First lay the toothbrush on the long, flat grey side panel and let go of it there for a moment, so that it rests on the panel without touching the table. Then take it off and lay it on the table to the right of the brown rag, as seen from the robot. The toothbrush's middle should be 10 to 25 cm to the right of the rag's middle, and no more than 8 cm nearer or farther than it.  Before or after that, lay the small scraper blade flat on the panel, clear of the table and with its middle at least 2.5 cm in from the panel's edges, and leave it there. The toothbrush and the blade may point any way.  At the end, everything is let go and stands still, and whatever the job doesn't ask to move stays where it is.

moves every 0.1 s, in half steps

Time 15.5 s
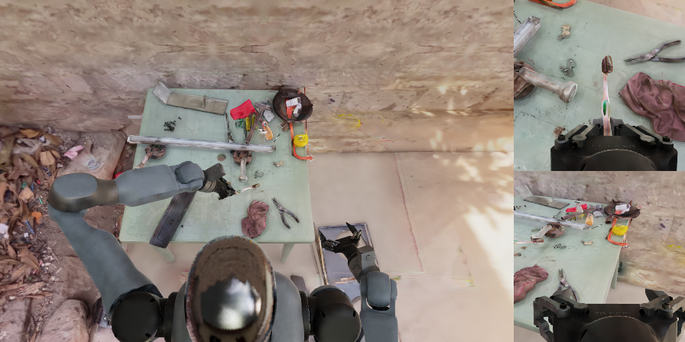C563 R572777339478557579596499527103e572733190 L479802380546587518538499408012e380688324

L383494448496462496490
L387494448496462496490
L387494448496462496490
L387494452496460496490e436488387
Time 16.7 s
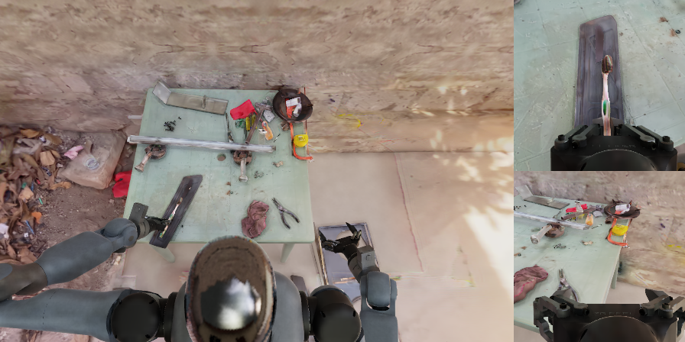C563 R572777339478557579596499527103e572733190 L413815354526588540593490464012e352689268

L488540501
L498524506
L494518504
L496508506
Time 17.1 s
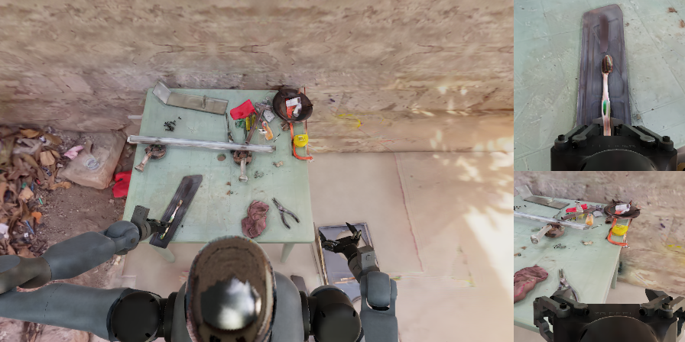C563 R572777339478557579596499527103e572733190 L413819354525588540593490464012e352690273

L498502506
L498500504
L496500504
L496500504
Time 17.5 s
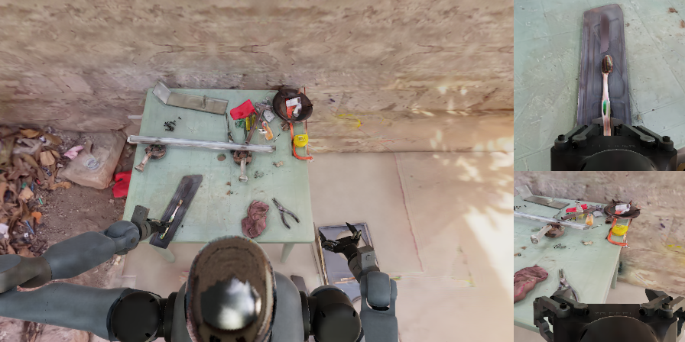C563 R572777339478557579596499527103e572733190 L413820354525588541593490464012e353690273

L498500504
hold
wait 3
L498500500500500500519
L498498500500500500519
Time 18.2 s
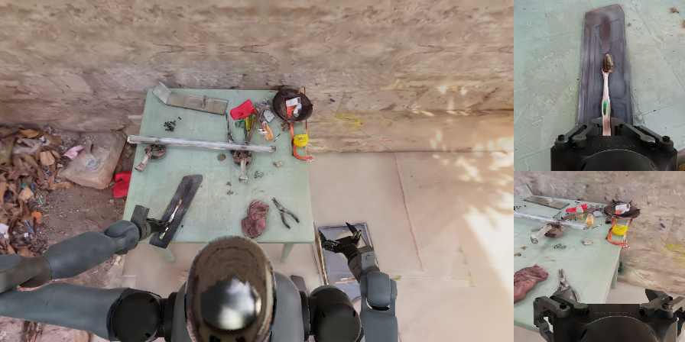C563 R572777339478557579596499527103e572733190 L412820355525588541593490465019e353690273

L500496500500500500515
L502494500502500498505
L502484498
L506474498
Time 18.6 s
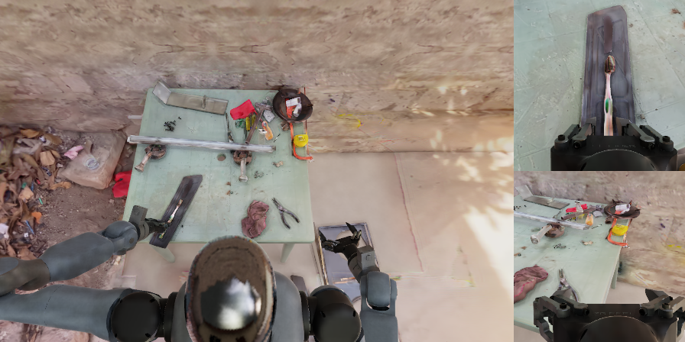C563 R572777339478557579596499527103e572733190 L411818354525588541593490465029e352690271

L510466501
L510462503
L508474501
L508486501
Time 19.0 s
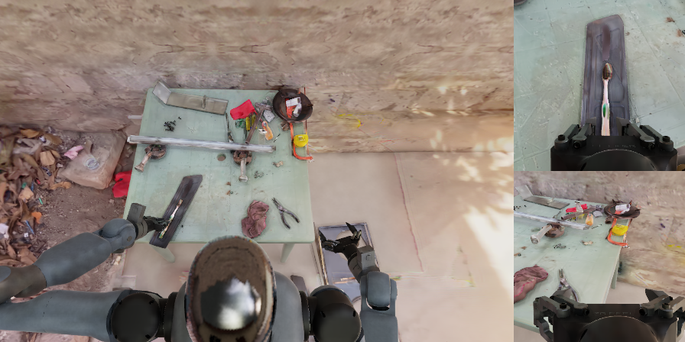C563 R572777339478557579596499527103e572733190 L411813354525588541593490465030e352689266

L506502498
L506512500
L504518498
L500516496
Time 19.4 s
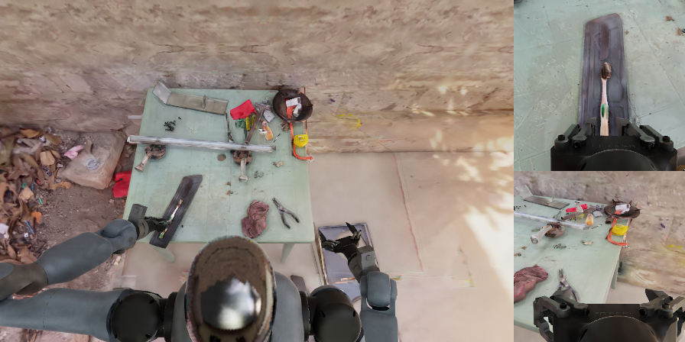C563 R572777339478557579596499527103e572733190 L412815355525587541593490465030e352689268

L500508498
hold
hold
hold
L502512502498502500500
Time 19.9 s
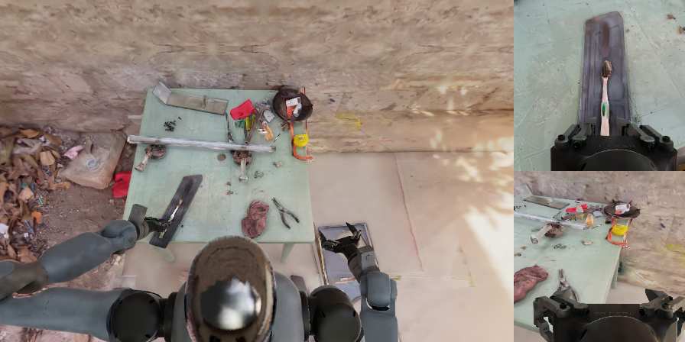C563 R572777339478557579596499527103e572733190 L412816355525588541593490464030e352689270

L502520504498504500500
L498520504
L496518500
L500510498
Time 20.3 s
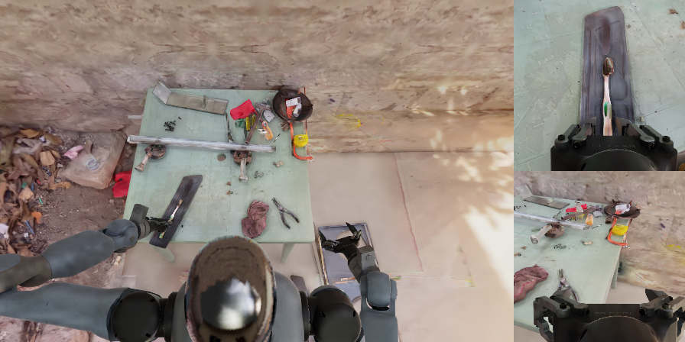C563 R572777339478557579596499527103e572733190 L412820355526588540592490463030e353690274

L500504498
hold
hold
L502500498500500500470
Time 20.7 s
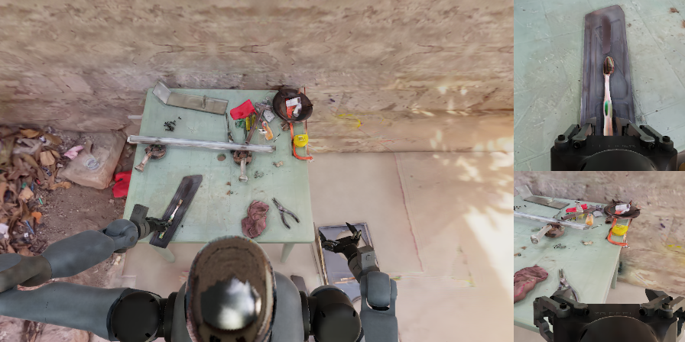C563 R572777339478557579596499527103e572733190 L412820355526588540592490463024e353690274

L502500498500500500470
L502500498500500500481
L502500498500500500489
L502500498500500500489
L502500500500500500489
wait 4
L500476500
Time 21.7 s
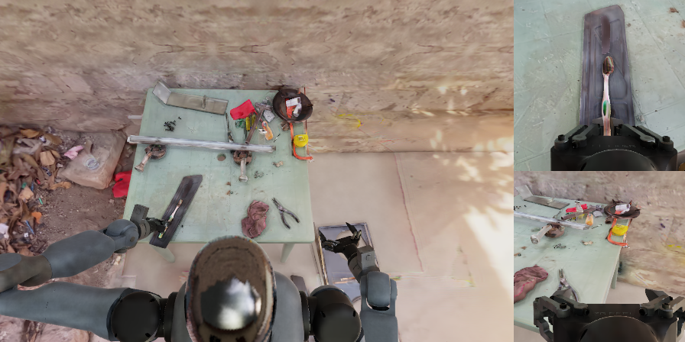C563 R572777339478557579596499527103e572733190 L412820355525588540592490463012e352690273

L500450500500502500490
L524416504504514500490
L546396503504524500490
L590424500504530498490
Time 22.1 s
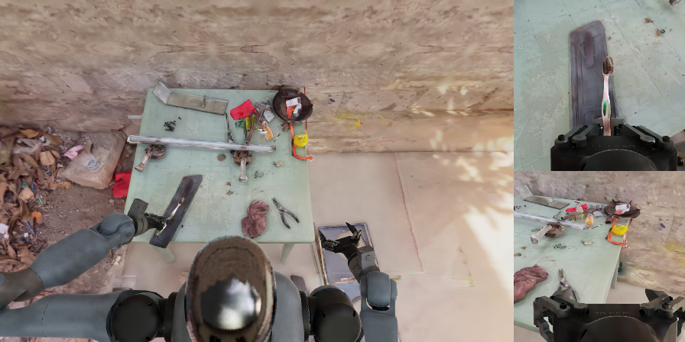C563 R572777339478557579596499527103e572733190 L418805354529588537588491453012e352689265

L621460496506532498490
L633486485504532500490
L631496483502532500490
L634500481502532500490
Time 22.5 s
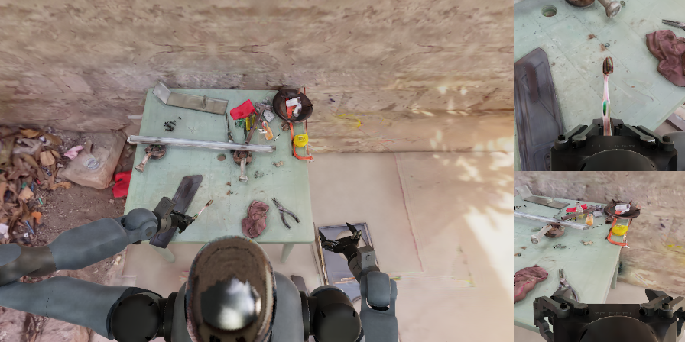C563 R572777339478557579596499527103e572733190 L444801352537587532575493434012e355687283

L631500485502530502490e547482634
L631498483502532502490e561482636
L629496487502534502490
L627498489502532502490
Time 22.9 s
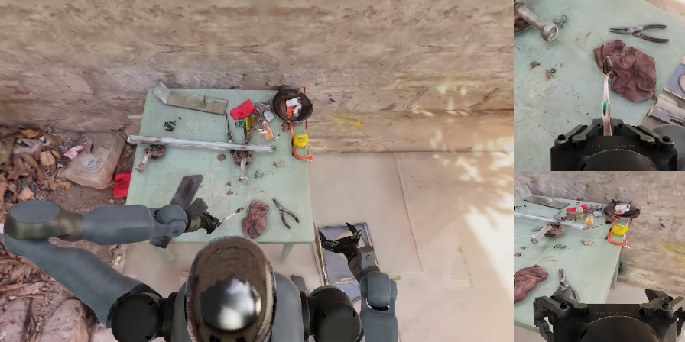C563 R572777339478557579596499527103e572733190 L472801348542588523557494418012e368685310

L625500490504530502490
L625502490504530500490
L627500493502530500490
L625500494502530502490e618492588
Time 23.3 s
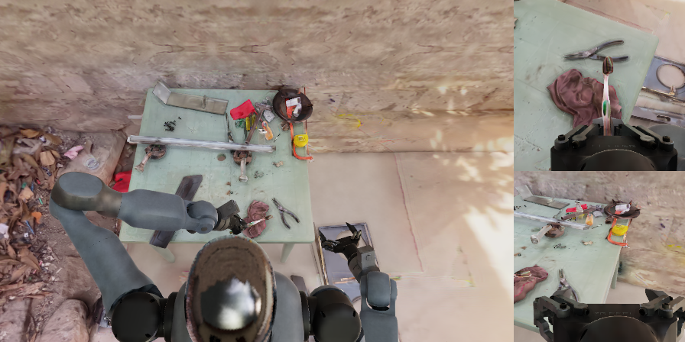C563 R572777339478557579596499527103e572733190 L499801345546588515538496407012e388686330

L627500497504530502490e629486579
L626500501506530502490
L626500501504528502490
L612530500504528500490
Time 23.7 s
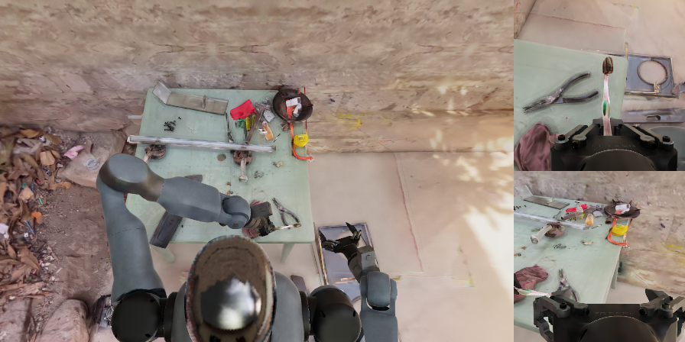C563 R572777339478557579596499527103e572733190 L526802342547588506515498401012e413687343

L598558503504528500490e614532528
L552576506502522502490e579538515
L517574515502516502490
L495560514
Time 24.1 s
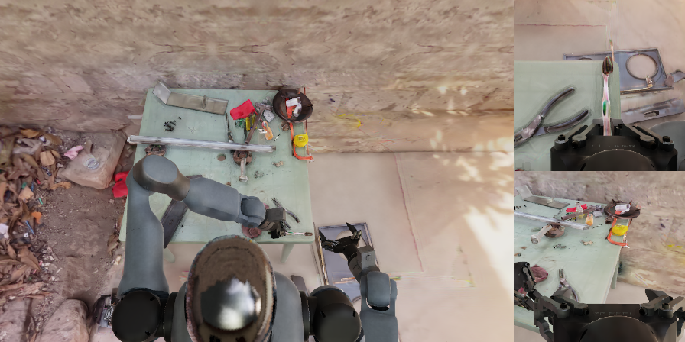C563 R572777339478557579596499527103e572733190 L535816341547588499500499400012e428693346

L499540510
L501524508
L500518506
L500506504e494514498
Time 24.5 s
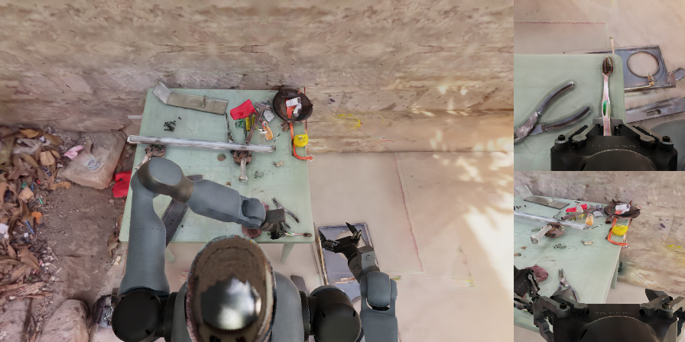C563 R572777339478557579596499527103e572733190 L536821342547588500500500400012e429697346

L500502504e492510497
hold
hold
L498500504
L498500504
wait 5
L500500500500500500519
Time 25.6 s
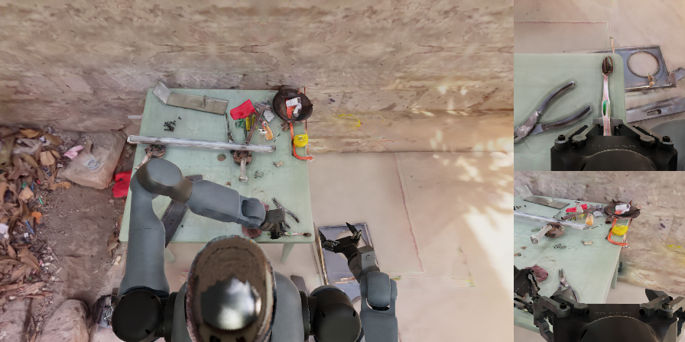C563 R572777339478557579596499527103e572733190 L535821342547588499500499400013e429698346

L500498500500500500519
L500498500500500500515
L498496500500500500505
L490480499
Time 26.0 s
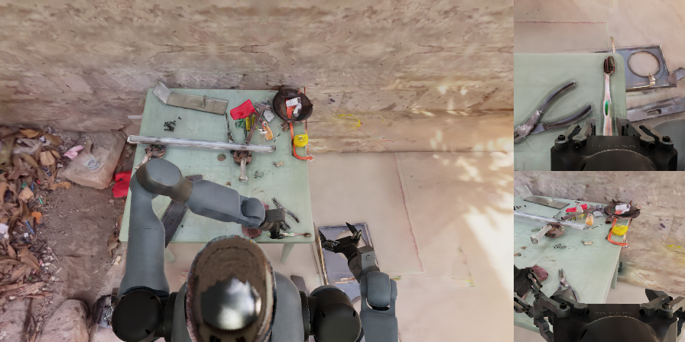C563 R572777339478557579596499527103e572733190 L535820342547588500500500400029e427697346

L482464499
L474442496
L466430494
L472440492
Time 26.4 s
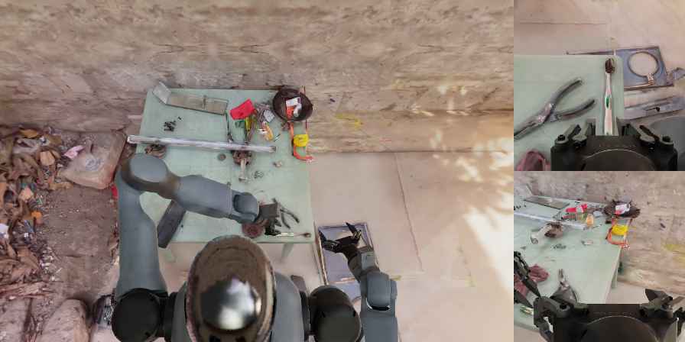C563 R572777339478557579596499527103e572733190 L529809343547588500501500400030e421689345

L481454491
L491476489
L498490494
L500500494
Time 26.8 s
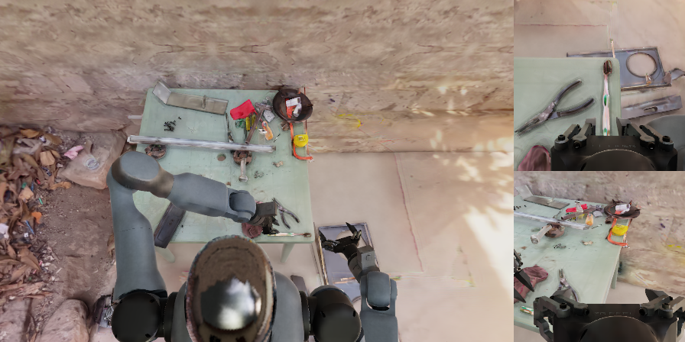C563 R572777339478557579596499527103e572733190 L527805342547588500500500400030e418685344

L500500496
hold
hold
hold
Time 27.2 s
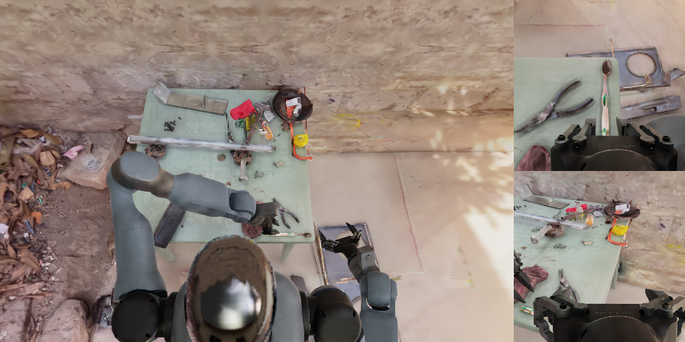C563 R572777339478557579596499527103e572733190 L527805342547588500500500400030e418685344

hold
hold
hold
hold
